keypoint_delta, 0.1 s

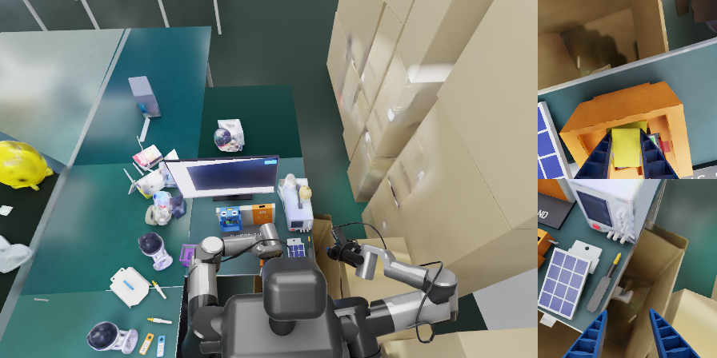R 290 1278 470, -27 82 51, 88 0 47, 42. L 6 1390 444, 0 100 -1, -97 0 24, 23. Camera 1450, 0 83 55, 100 0 0

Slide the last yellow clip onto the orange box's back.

R500500500496500498504500502 L500499500516500496482500504
